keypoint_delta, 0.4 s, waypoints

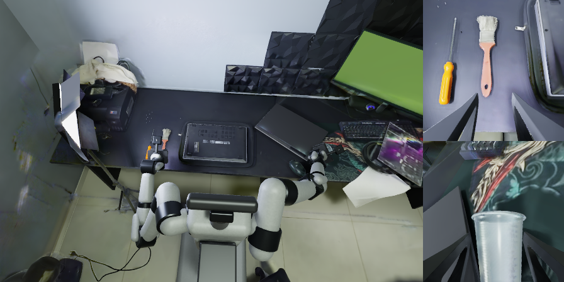R 668 1150 638, 56 57 61, 44 42 -79, 66. L -256 1094 593, 4 72 70, 100 0 -5, 40. Camera 1191, 1 85 52, 100 -1 0

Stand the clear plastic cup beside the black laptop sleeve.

R497509504501504497498499504 L500500500505500500496500500
